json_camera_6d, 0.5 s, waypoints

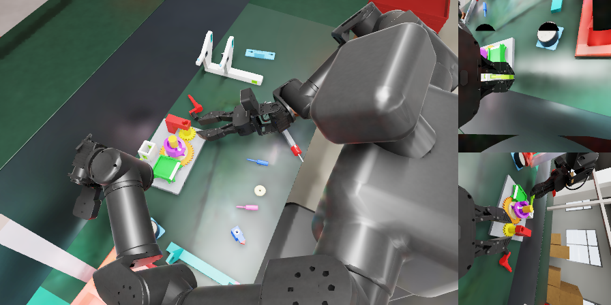R -89 -80 1024, -93 14 35, 7 -85 52, 41. L -295 82 934, 13 20 97, -94 -28 18, 12. Camera 886, 0 -52 -85
{"right": {"position": [-0.089, -0.080, 1.024], "rotation": [-0.370, -0.506, -0.779, 0.068, -0.851, 0.521], "gripper": 0.041}, "left": {"position": [-0.295, 0.082, 0.934], "rotation": [-0.313, 0.938, -0.150, -0.941, -0.285, 0.183], "gripper": 0.012}}

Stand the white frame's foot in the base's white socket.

{"right": {"position": [-0.089, -0.082, 1.024], "rotation": [-0.371, -0.503, -0.780, 0.068, -0.853, 0.518], "gripper": 0.042}, "left": {"position": [-0.294, 0.071, 0.917], "rotation": [-0.326, 0.931, -0.162, -0.937, -0.296, 0.184], "gripper": 0.000}}
